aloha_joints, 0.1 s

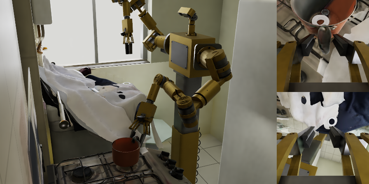R joints 51 80 -25 -55 144 98 49, 336 -165 441, 2 22 -98, 16 -96 -21, 37. L joints 25 53 -8 -116 -37 117 -121, 508 451 92, 50 37 -78, 60 -80 0, 47. Camera 936 1678 854, -32 -88 -34, -94 34 0
[0.432, 0.933, -0.144, -2.024, -0.648, 2.034, -2.116, 0.52, 0.894, 1.395, -0.436, -0.964, 2.509, 1.719, 0.861, 0.41]

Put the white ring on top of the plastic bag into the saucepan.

[0.373, 0.967, -0.203, -2.064, -0.728, 2.138, -2.117, 0.53, 0.886, 1.395, -0.433, -0.963, 2.508, 1.717, 0.850, 0.41]
